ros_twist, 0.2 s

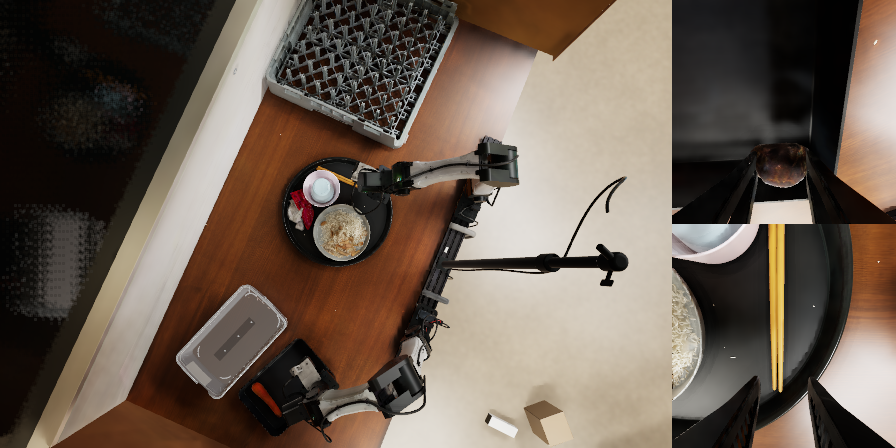R 305 -133 77, 25 -1 -97, -2 -100 1, 36. L 225 489 53, 5 -6 -100, -45 -89 3, 37. Camera 317 151 1511, 4 -9 -100, -92 -39 0

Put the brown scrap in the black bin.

right_twist: {linear: {x: 0.000, y: 0.000, z: 0.000}, angular: {x: 0.00, y: 0.00, z: 0.00}}
right_gripper: {position: 0.036}
left_twist: {linear: {x: 0.010, y: 0.019, z: -0.066}, angular: {x: 0.08, y: -0.06, z: 0.01}}
left_gripper: {position: 0.035}
